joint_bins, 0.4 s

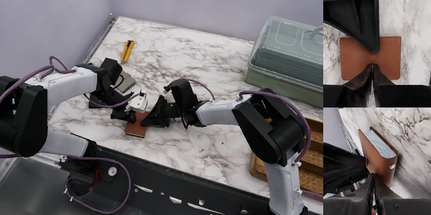R joints 54 125 70 17 -36 66, 200 175 31, -9 86 -50, 3 -50 -86, 0. L joints -3 74 37 -48 43 82, 190 211 44, 3 -68 -73, -100 -6 2, 0. Camera -119 0 714, 49 16 -85, 30 -95 -1

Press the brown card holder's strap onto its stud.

128 128 127 128 128 128 0 134 123 149 95 122 137 0
